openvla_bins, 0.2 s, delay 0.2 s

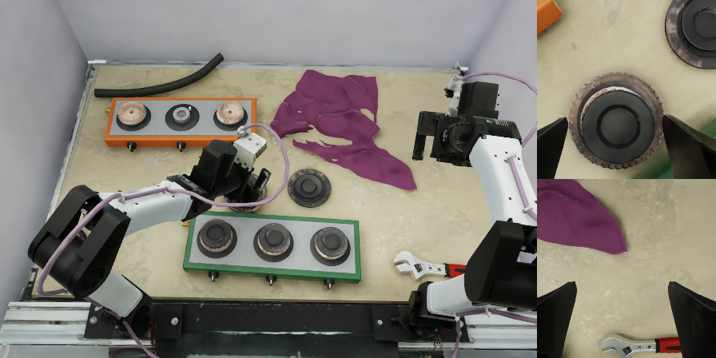R 378 -51 951, 7 -6 100, 99 15 -6, 87. L -55 4 1016, 47 -23 85, 79 54 -29, 87. Camera 962, 1 -49 -87

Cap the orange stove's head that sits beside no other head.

128 128 128 128 128 128 254 128 128 128 128 128 128 255
